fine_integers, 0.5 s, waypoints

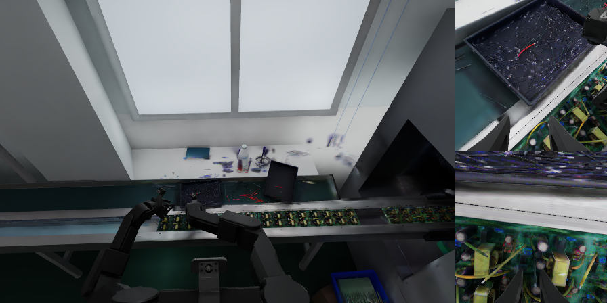R 489 106 16, 21 2 -98, 13 -99 0, 14. L 529 237 104, 56 -56 -60, -66 -75 8, 33. Camera -109 -54 1141, 70 -1 -72, -3 -100 -2
48902,10580,1620,-31066,-1967,-3271,1399,52936,23692,10356,23696,-8458,11318,3269

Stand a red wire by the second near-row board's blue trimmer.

51433,7682,7243,-31028,-2162,-3482,2218,54731,17942,12987,23129,-9363,9051,3386
